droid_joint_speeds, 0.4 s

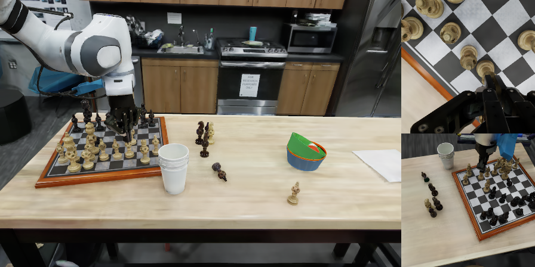R joints -7 5 -5 -126 1 133 95, 533 -114 87, 0 0 -100, 95 -30 0, 8. Camera -66 -458 481, 85 16 -49, 20 -98 3

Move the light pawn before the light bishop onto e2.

[-0.01, 0.00, 0.01, 0.00, 0.00, -0.01, 0.00, 1.00]
